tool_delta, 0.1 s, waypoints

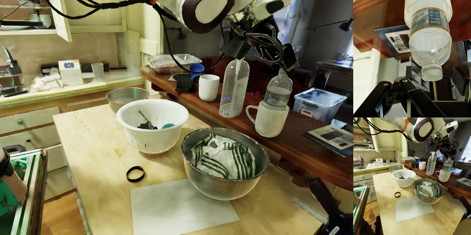R 298 131 545, 67 73 11, -16 0 99, 59. Camera 494, 2 47 88, 100 -4 0

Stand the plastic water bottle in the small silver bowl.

R499499502500500500460
